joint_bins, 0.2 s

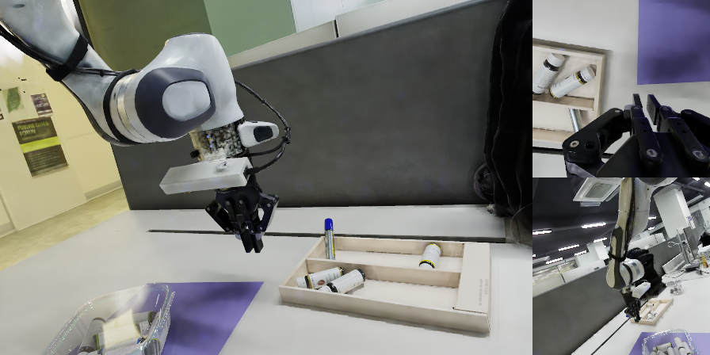R joints 18 35 -16 -114 21 151 -19, 629 16 80, 8 0 -100, -10 100 0, 11. Camera 162 -339 332, 82 52 -23, 48 -85 -22

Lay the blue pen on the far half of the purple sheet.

108 130 138 135 133 135 99 86
